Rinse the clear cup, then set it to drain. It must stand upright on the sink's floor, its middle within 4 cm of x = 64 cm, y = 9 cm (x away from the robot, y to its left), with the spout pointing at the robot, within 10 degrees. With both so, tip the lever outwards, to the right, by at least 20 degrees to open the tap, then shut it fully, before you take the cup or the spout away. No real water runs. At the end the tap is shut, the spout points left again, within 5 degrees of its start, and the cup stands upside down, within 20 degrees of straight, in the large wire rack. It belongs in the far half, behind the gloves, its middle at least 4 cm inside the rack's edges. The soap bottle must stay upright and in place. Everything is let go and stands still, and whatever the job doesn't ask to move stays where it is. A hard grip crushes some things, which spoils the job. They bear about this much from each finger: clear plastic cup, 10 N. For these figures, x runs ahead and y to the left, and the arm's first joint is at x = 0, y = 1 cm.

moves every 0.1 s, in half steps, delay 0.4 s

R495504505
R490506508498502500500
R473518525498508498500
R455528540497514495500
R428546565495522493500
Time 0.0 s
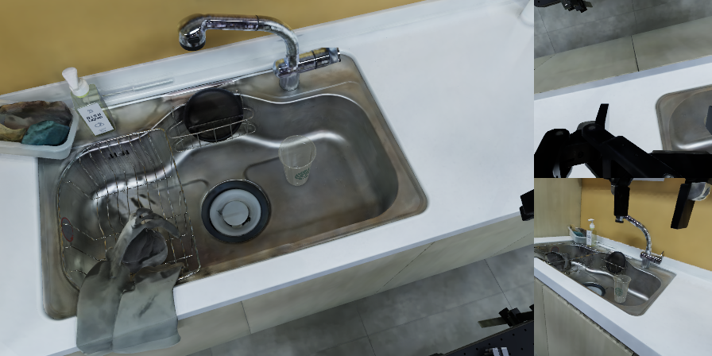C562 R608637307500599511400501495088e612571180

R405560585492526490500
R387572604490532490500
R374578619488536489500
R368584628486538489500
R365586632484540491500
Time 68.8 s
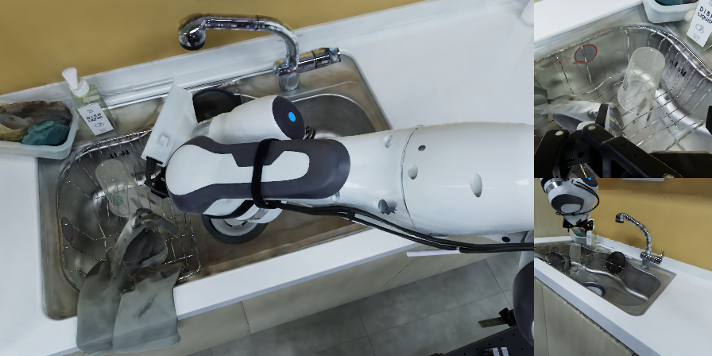C562 R447671348428567517524501597088e573580274

hold
hold
hold
hold
hold
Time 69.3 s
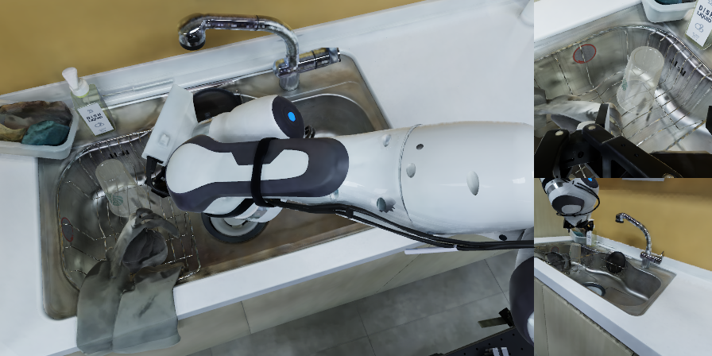C562 R447672348428567517524501597088e573581275

hold
hold
hold
hold
hold
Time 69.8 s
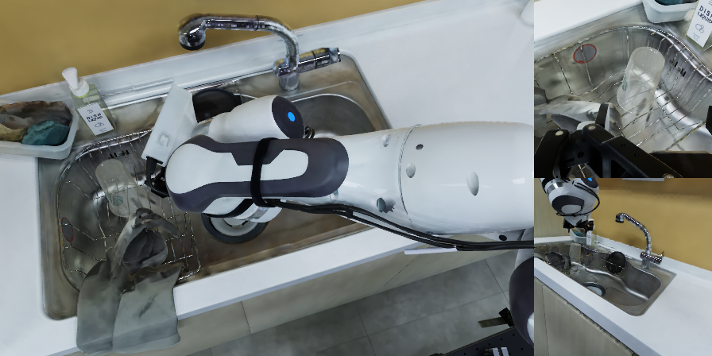C562 R447672348428567517523501597088e573581275

hold
hold
hold
hold
hold
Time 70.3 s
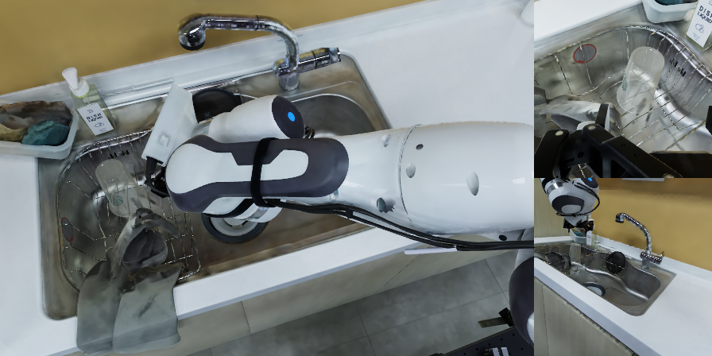C562 R447672348428567517523501597088e573581275

done
